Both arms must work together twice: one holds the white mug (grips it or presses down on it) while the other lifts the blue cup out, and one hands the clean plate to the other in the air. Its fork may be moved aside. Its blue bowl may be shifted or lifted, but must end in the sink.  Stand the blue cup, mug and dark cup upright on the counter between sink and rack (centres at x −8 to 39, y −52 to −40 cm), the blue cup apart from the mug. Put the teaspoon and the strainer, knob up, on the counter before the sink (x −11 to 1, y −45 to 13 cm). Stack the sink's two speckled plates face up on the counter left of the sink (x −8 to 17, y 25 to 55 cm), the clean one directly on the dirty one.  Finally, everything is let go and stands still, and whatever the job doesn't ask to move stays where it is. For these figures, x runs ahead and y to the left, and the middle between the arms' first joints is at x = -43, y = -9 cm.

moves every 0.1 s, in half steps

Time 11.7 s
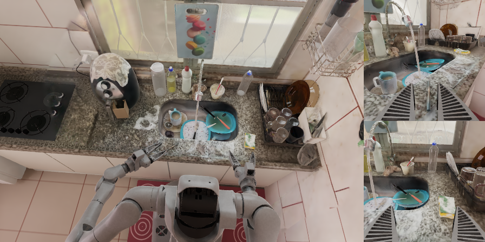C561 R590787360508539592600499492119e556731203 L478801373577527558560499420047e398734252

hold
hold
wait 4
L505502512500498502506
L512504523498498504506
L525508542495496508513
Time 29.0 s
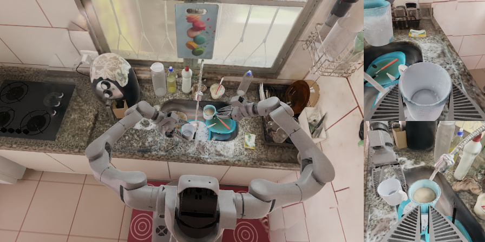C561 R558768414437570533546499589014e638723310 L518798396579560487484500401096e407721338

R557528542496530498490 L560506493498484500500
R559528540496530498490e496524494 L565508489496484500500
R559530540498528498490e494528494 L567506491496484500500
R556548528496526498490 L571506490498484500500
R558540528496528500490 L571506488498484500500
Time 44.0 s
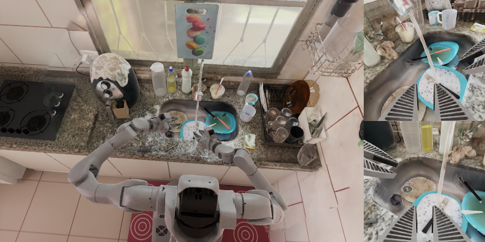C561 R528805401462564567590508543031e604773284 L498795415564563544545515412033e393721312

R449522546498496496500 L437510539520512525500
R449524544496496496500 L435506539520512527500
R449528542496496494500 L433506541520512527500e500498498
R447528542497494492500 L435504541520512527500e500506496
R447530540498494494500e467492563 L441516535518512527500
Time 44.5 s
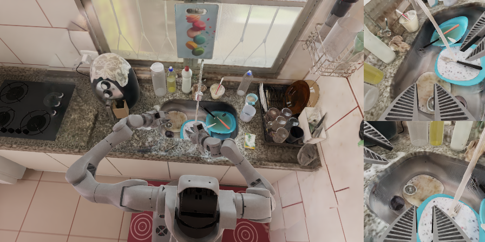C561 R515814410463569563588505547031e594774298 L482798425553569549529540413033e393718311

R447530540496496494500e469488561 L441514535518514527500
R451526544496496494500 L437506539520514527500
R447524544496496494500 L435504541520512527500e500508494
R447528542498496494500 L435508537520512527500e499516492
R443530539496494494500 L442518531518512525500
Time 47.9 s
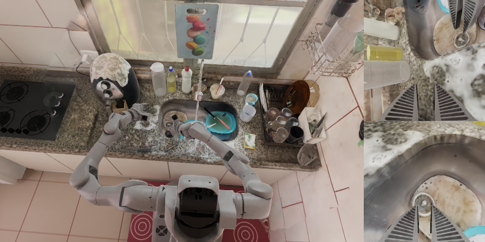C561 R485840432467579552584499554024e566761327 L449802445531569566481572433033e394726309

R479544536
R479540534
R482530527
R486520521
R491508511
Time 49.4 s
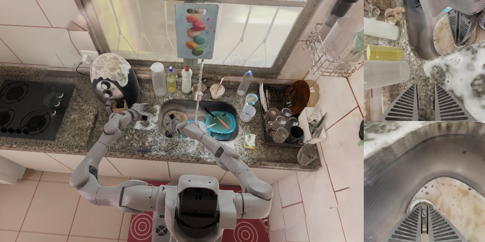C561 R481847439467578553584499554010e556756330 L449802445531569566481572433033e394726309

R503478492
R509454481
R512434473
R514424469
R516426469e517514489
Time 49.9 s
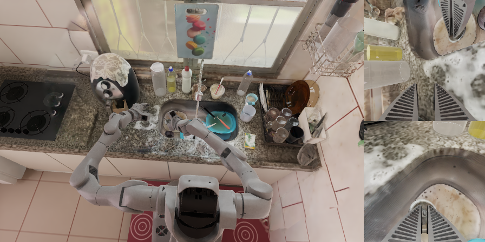C561 R483831435467578553584499554010e563759330 L449802445531569566481572433033e394726309

R512448475e505510492
R506474477
R503490486
R499498492
R500504494
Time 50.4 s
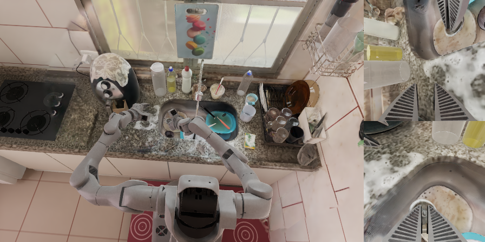C561 R484825433467578553584498554010e564760329 L449802445531569566481572433033e394726309

R500504494
R500504494
R500502494
R500502496
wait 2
R507492489
R513484483
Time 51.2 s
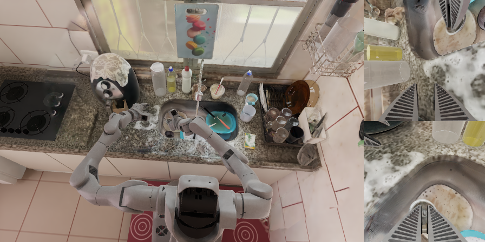C561 R485824431467578552584499554010e566761328 L449802445531569566481572433033e394726309

R529468462502496504500
R542452445502494506500
R555450436502496504500
R553450432502494504500e574518472
R545462436502492502500e581508482
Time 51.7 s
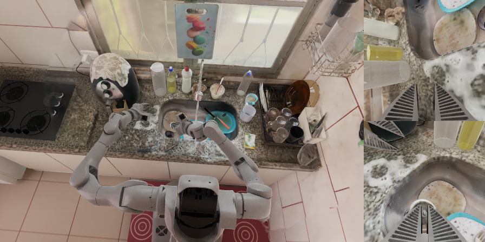C561 R494811417460576552581503558010e578766321 L449802445531569566481572433033e394726309

R551466456504494500500
R547470456504492498500
R546476450506490496500
R546484446506484494500e593478489
R548490444505482492500e608464494
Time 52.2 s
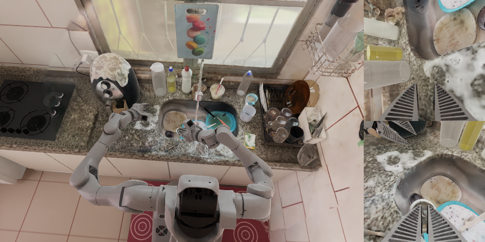C561 R505805403457575550574499567010e596765317 L449802445531569566481572433033e394726309

R559488459511480487500
R553494454511476487500
R554504450511476483500
R554506450511476483500e595440481
R552506448511474483500e599426478
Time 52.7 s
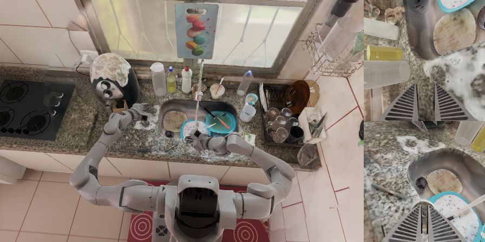C561 R516806389455577545557486581010e617755312 L449802445531569566481572433033e394726309

R559490465513476485500
R553498462511478487500
R547504458509480487500
R534518467505488492500
R525530480504494496500
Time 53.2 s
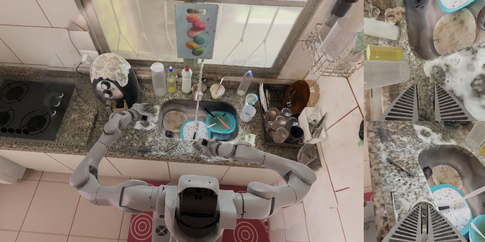C561 R527807380455578544542475587010e632743304 L449802445531569566481572433033e394726309

R515534485e521484464
R509530485
R504512500
R500502500
R500500502502500502520
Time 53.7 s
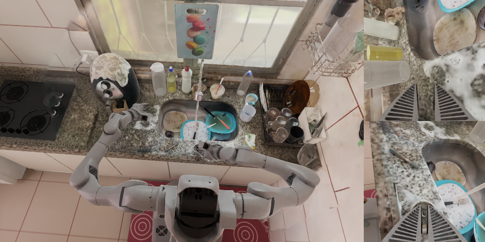C561 R529812378455578544541475588013e634741300 L449802445531569566481572433033e394726309

R498500502502500502520
R498500498500500500513
hold
hold
hold
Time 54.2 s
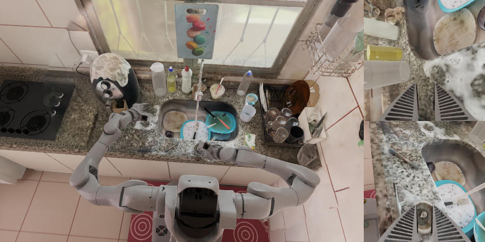C561 R528812377455578544541475588029e635741300 L449802445531569566481572433033e394726309

hold
R500490500
R500482500
R502464506
R504450504
R504456506
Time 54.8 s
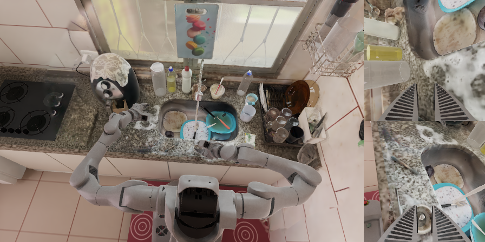C561 R528805377455578543541475588029e635739302 L449802445531569566481572433033e394726309

R504470506
R502486504
R502494504
hold
hold
R493500513498502500500
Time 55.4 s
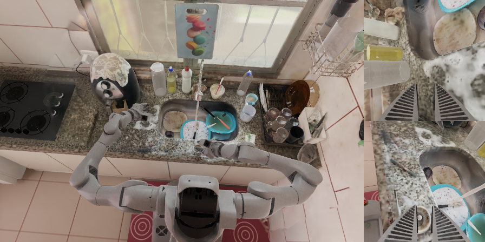C561 R528802377455578543541475588029e634739305 L449802445531569566481572433033e394726309

R486500523496506500500
R471500544492512503500
R460502557488514503500
R453502564488516503500e436518583
R451500564488516505500e442500579
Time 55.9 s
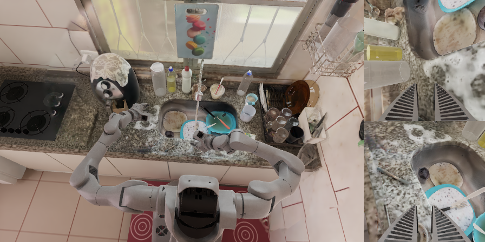C561 R521805387459582540551485584029e621745319 L449802445531569566481572433033e394726309

R454492574490518505500
R453498568488518505500
R452512556484518503500
R452518552482522501500e441478561
R453526546480526502500e444472558
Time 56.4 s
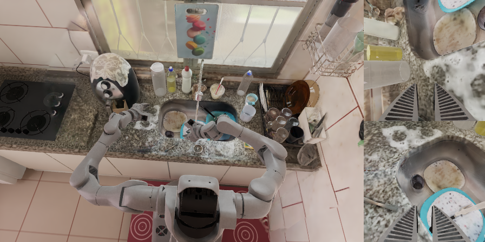C561 R510809400464587534566498575029e605745334 L449802445531569566481572433033e394726309

R456520560482530503500
R459534541480530504500
R460544525478530502500
R463546519478530502500e446486528
R467540517480526502500e456480526
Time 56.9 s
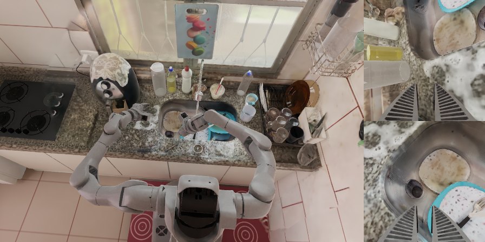C561 R502820407470592525583512554029e591742342 L449802445531569566481572433033e394726309

R478520526488520503500
R481518518490516501500
R483522507490514501500
R485518507492512501500e481482514
R488516505492510501500e489478515
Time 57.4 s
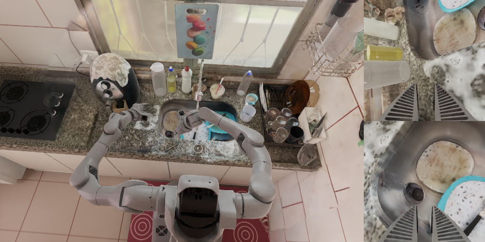C561 R498826409473594520589517542029e583740345 L449802445531569566481572433033e394726309

R491502517496508502500
R491504511498506500500
R492508503496506500500
R492508503496506500500e491484509
R494510504496506500500e493482511
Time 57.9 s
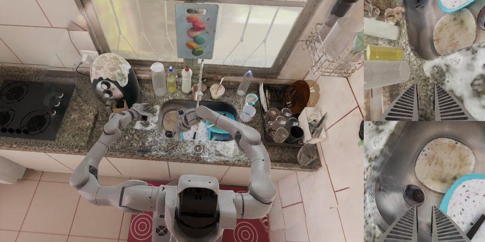C561 R496828410473595518591519537029e581737347 L449802445531569566481572433033e394726309

R495500512
R496500506
hold
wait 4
R496510502
R492520505
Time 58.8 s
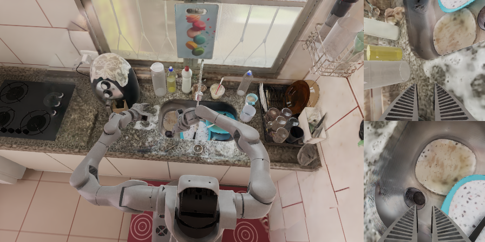C561 R495829411473595518591520535029e579736348 L449802445531569565481572433033e394726309

R489538509
R485554509
R483558507
R485554507
R489542507
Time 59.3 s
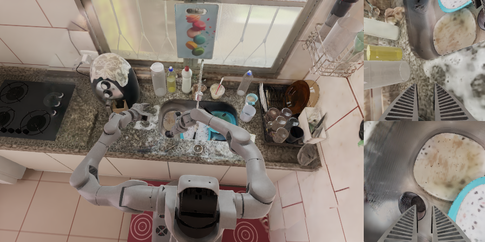C561 R491841414473595518592520535029e571739346 L449802445531569565481572433033e394726309

R492532505
R496518502
R500508500
R502504500500500498495
R504504500500500498495
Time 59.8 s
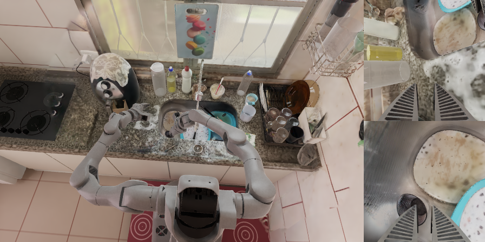C561 R490843415473595518592520535025e567740346 L449802445531569565481572433032e394726309

R504504498500500500492
R504504498500500500492
R504502502500500498492
R502500504500500498493
R500498500500500500494
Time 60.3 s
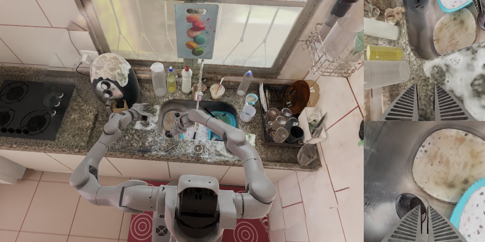C561 R490844414473595518592519535009e566740345 L449802445531569565481572433032e394726309

R500498500500500500495
R500500502500500500495
R498500502500500500495
hold
hold
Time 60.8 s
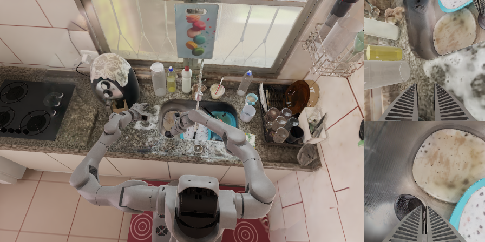C561 R490844414473595518592519535005e567740346 L449802445531569565481572433032e394726309

R500490500500500500506
R500480500
R500458498
R500440498
R506420500
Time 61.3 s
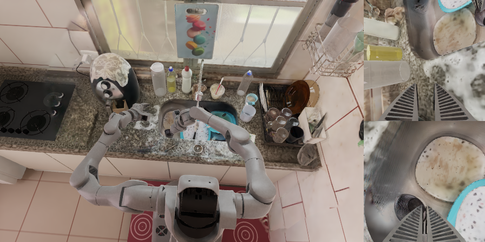C561 R491834414474595518592519535005e570737347 L449802445531569565481572433032e394726309

R510410499
R512416501
R510428501
R506450500
R504466500
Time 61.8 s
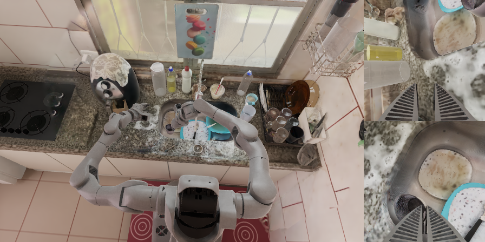C561 R493818414474595518592519535005e576731350 L449802445531569565481572433032e394726309

R502484498e515480509
R500492498e513482507
R498494504
R496498500
R498500496
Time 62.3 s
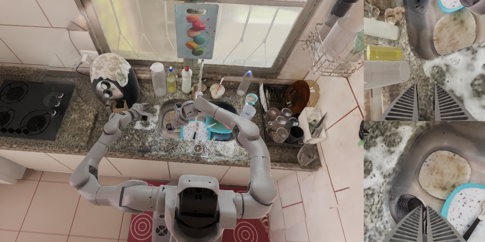C561 R493816414474595518592519535005e577729351 L449802445531569565481572433032e394726309

hold
hold
hold
hold
R508490495
R517480491
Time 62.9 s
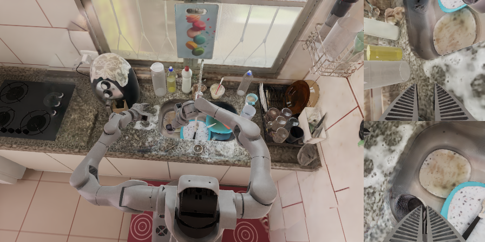C561 R494815413474595517592519535005e580728351 L449802445531569565481572433032e394726309

R531462488
R539446485e569454507
R539448487e567444507
R546444496 Le502514496
R553448490502502502500 Le504514496
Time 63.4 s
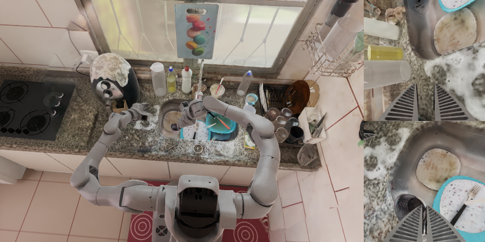C561 R504804408473595517592519535005e593720351 L449802445531569566481572434032e394727309

R541466491 L502506496
R544470493502506500500e552454492
R555468488502506500500e561446487
R566462499504508502500 L510500493500498502500
R570472497502510502500 L521502486500496504500
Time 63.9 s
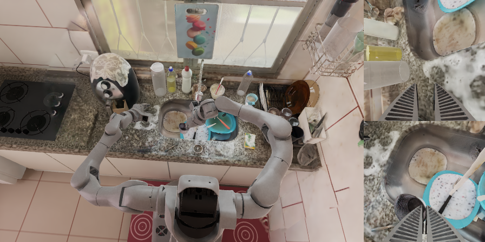C561 R517797405474595519593519531005e608711347 L450802444530569566481572433032e394728308

R574484492500510500500e560466469 L542508473498494504500
R574486492500510500500e558460467 L555514464496492504500
R570476503502512500500 L563514459496490504500
R572480500502514500500 L563510461498490506500
R574488500500516500500 L563506465498490504500
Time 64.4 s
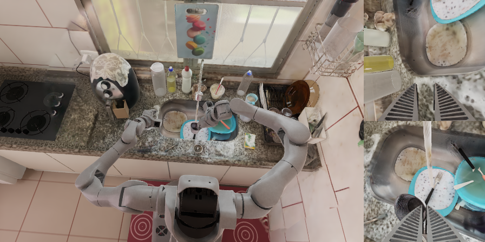C561 R535794403476595522596519521005e621706339 L463807434520573566481569430032e397735310

R574492500500516500500e547474458 L564504469498490502500
R576494502500516500500e543470459 L564508473496490502500
R571484511502518502500 L564512475496490502500
R571490511502520502500 L563514481496490500500
R573496508502520500500 L561520483494490498500
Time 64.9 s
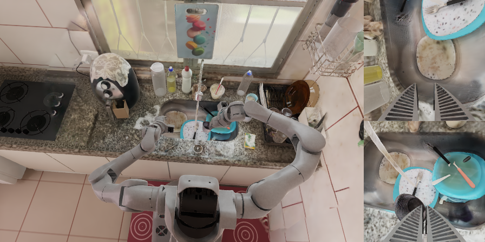C561 R554793403480595525598519506005e631702329 L477814425512577563485564425032e406745318

R575498508500518500500 L557526488492490499500
R575498508500518500500e527486460 L551530490492490499500
R577500506500520500500e525484460 L546526494494492498500
R571488515504520502500 L540524495494492498500e535504541
R571490513502520502500 L532520496494494498500e527494540
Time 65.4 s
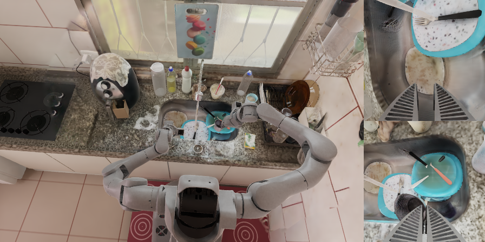C561 R572793405484595528597520489005e637701319 L488823421507581558489558419032e417752326

R573496508500520500500 L521508506496494498500
R577498508500520500500 L518512501496496498500
R575500508500520500500 L518512499498496498500
R577500508500520500500e512492469 L516510497498496498500e514494521
R575500506500518500500e510490471 L514508497e512488523
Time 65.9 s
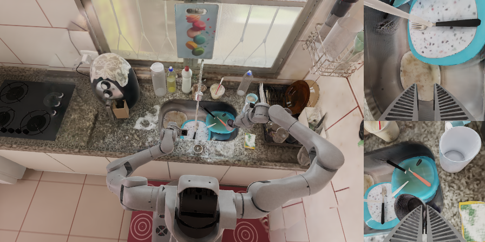C561 R591794405489595529594519473005e641702311 L493827420506583555492555417032e422752331

R571486517504518500500 L508500505498496500500
R573492512502520500500 L508504503
R577498508500520500500 L512504501
R577500508500520500500 L510506499498498498500
R575500504500520500500 L508506499
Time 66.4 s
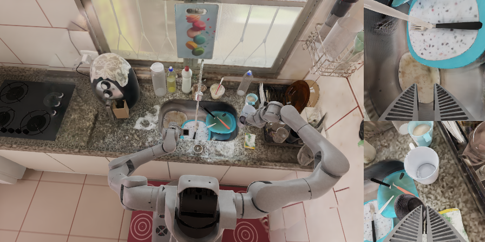C561 R609793408495595532588519457005e643702306 L494828420505584554494554416032e424751334

R572500502500518500500 L508504499
R568514503500516500500e503494488 L506502500e503490514
R562530501500512500500e501494492 L504500500e501486516
R547530514504506498500 L500492506
R533546509 L502494504
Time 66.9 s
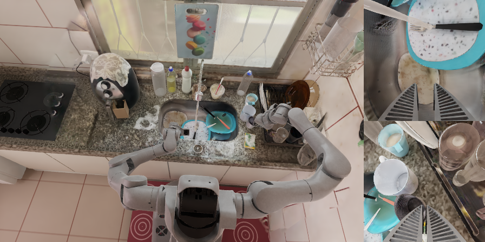C561 R623799409498595533583520448005e643703303 L495829420505584554494554416032e424750336

R518548499
R510540497
R504522500
R504510498
R504504500500500498522
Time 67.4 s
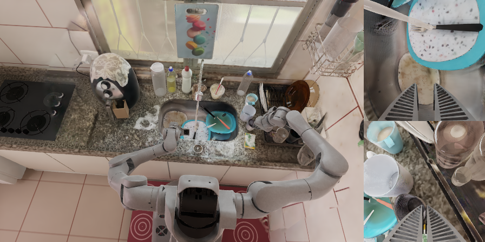C561 R625805409498595532583520448008e643704303 L495829420505584554494554416032e424750336

R504502500500500500522
R504504500500500500514
R502504498
hold
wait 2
R500490500
